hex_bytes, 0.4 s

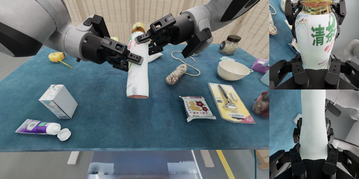R 16 141 315, -91 23 -34, -1 -84 -54, 52. L 6 172 266, 93 19 -33, -2 -84 -54, 54. Camera 339, -1 72 70, 100 1 0

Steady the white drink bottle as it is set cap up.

89F8C287F9668094C8D7474A7FB80D953809B3DD84
